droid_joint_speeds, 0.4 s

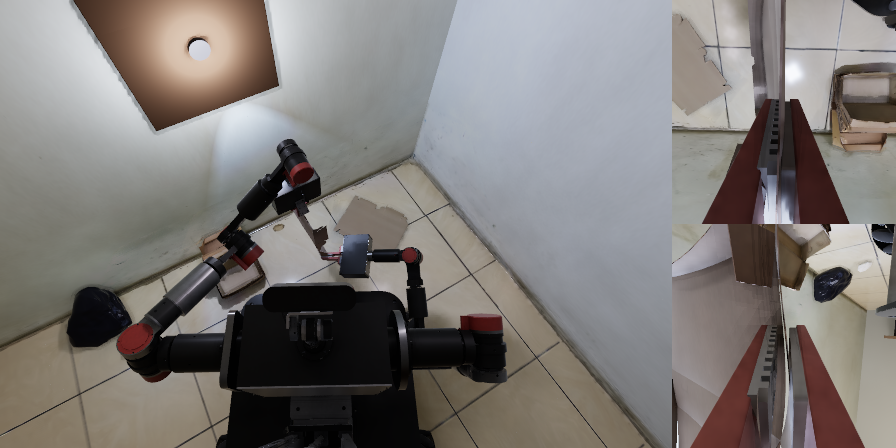R joints 110 -95 -92 -86 62 85 106, 357 -11 358, 16 92 -37, -99 15 -7, 5. L joints -162 -121 126 -62 -34 130 88, 428 65 546, 0 0 -100, -48 88 0, 1. Camera -129 -40 1490, 48 -1 -88, -2 -100 0

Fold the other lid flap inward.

[0.19, -0.03, -0.08, 0.19, 0.03, 0.16, 0.01, 0.94, -0.02, 0.05, 0.08, -0.01, -0.13, -0.04, 0.51, 1.00]
